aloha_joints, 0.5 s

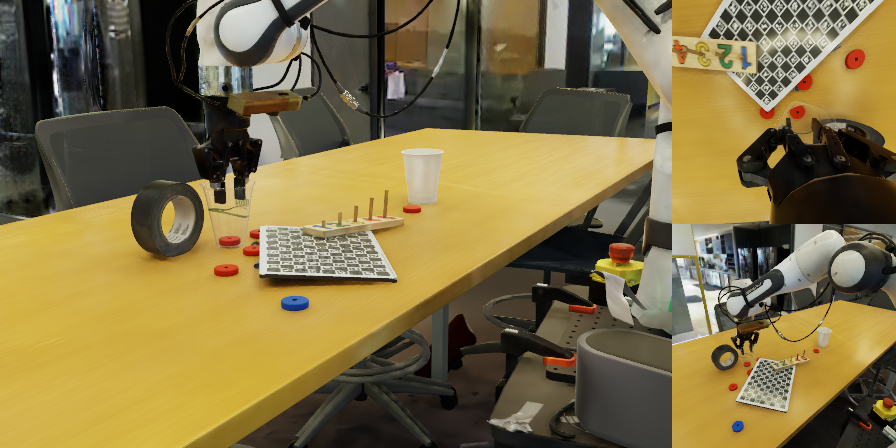R joints 1 37 4 -85 -4 123 18, 716 44 89, 0 0 -100, 22 97 0, 42. Camera -34 1153 349, 43 -87 -23, -90 -44 -2
[0.009, 0.652, 0.066, -1.478, -0.062, 2.151, 0.316, 0.47]

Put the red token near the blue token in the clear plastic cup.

[0.006, 0.607, 0.079, -1.446, -0.068, 2.076, 0.201, 0.48]
